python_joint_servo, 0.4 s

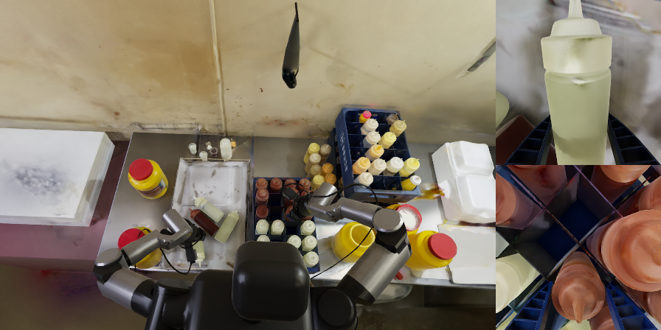R joints 90 -153 -75 -101 91 -39 95, 408 -191 153, 18 21 -96, 76 -65 0, 56. L joints -25 62 -49 -106 -122 -65 30, 281 258 38, 0 -10 -99, -29 95 -10, 54. Camera 4 28 1359, 47 0 -88, 4 -100 2
right.servo_j([1.575, -2.670, -1.306, -1.761, 1.581, -0.674, 1.664])
right.gripper.move(0.056)
left.servo_j([-0.441, 1.089, -0.851, -1.842, -2.131, -1.141, 0.531])
left.gripper.move(0.054)

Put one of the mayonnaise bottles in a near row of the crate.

right.servo_j([1.579, -2.665, -1.301, -1.771, 1.594, -0.666, 1.672])
right.gripper.move(0.072)
left.gripper.move(0.014)
